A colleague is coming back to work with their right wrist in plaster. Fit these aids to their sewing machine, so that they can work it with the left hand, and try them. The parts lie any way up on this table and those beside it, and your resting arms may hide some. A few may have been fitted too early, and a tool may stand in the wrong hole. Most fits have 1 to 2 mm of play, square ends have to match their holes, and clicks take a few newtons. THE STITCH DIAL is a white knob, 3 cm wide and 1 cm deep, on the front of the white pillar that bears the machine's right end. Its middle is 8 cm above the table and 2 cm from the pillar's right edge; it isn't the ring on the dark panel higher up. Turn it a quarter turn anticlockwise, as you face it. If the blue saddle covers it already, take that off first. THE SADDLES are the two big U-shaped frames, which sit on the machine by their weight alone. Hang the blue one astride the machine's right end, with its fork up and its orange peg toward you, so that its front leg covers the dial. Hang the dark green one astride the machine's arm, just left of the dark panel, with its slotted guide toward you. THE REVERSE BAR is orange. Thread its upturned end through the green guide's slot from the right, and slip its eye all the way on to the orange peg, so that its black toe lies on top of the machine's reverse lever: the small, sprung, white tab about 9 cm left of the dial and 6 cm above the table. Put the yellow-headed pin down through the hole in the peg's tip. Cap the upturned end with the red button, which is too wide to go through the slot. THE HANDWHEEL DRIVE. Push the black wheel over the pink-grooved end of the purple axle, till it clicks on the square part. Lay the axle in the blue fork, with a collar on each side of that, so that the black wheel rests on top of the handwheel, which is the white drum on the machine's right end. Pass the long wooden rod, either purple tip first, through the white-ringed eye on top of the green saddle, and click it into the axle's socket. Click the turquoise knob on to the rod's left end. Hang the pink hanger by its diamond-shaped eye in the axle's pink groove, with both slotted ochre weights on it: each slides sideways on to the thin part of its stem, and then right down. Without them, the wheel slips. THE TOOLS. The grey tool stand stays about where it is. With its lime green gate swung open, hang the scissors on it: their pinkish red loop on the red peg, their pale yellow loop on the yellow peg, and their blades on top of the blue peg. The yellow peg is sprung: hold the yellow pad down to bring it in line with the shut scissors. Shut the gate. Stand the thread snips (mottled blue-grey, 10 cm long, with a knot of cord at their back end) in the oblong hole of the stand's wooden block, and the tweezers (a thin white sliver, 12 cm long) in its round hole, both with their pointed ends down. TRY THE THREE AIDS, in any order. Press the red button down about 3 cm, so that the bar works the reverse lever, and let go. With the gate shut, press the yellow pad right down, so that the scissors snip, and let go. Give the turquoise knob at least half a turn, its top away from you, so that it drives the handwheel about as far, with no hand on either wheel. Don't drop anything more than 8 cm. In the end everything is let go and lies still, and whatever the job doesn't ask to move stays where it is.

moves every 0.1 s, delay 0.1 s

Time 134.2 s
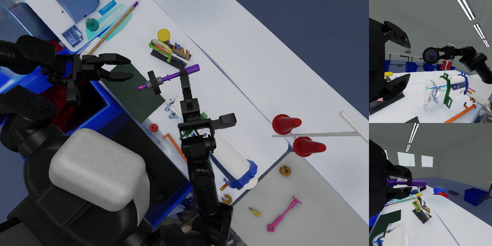C586 R499683308483529594510596472023e521704170 L457693314599514506488596474084e343614303

R502482468508490482490 L470533526481481506493
R504481465509489480490 L470532525481481506490e505496504
R506483464508489479490 L469531525481481506493e505496504
R508487465506488479490 L470531524482482506490
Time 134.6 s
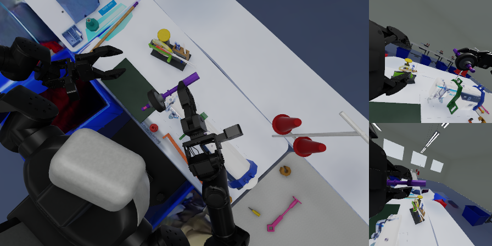C586 R498675295474522594538592489023e530692156 L446705326593526528493584446074e344614304

R509489466505488479490 L470531525482482506493
R514493466503488479490 L470531525481482506491
R516495466502487478490 L470530524481482505493
R520498467500488478490 L471529524482482505490
